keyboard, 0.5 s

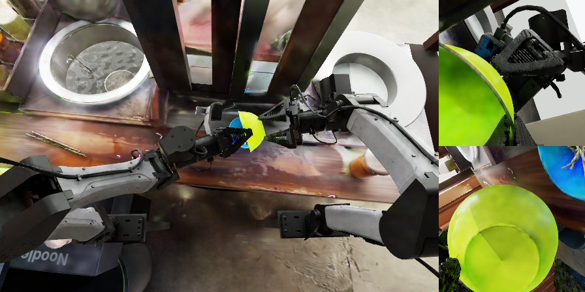R 141 555 247, -90 43 3, 37 80 -48, 72. L 85 524 218, 92 9 38, 24 -90 -37, 5. Camera 730, 2 94 33, 100 -2 0

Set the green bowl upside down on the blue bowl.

R> s1 x4 L> x5
